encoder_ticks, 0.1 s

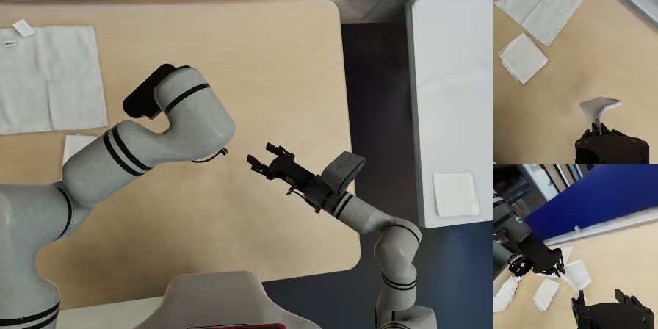R joints -2 99 -90 -120 -108 -66 178, 338 -108 238, 50 67 -55, 45 -74 -49, 64. L joints -93 -96 121 50 101 99 -282, 370 32 243, 0 0 -100, 71 -70 0, 9. Camera 305 8 855, 2 -13 -99, 0 -99 13
2029,3177,1023,687,819,1300,4079,64,991,952,3424,2620,3198,3175,-1157,9

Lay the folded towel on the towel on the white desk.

2122,3191,992,698,805,1252,4067,64,990,952,3424,2620,3199,3175,-1157,0
